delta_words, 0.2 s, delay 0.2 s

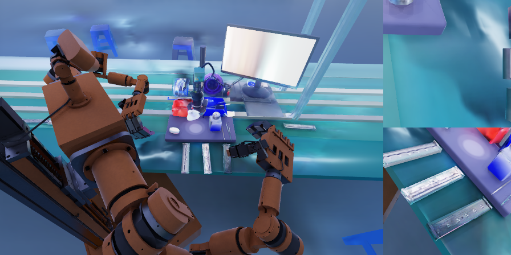R 180 581 435, -69 70 18, -71 -61 -35, 114, tips -129 -32 146, -226 -161 109, -204 -194 106, -176 -220 93. L -289 796 751, 35 92 18, 67 -11 -74, 65, tips -133 56 132, -158 128 128, -133 156 128, -108 181 116. Camera 845, 0 72 69, 100 0 0

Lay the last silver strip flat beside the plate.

R right 0t500499500i500500500m500500500r500500500 L left 67 down 18 away 32 tipnear 1 cw 11 tipright 2 close 1t500500500i500500500m500500500r500500500
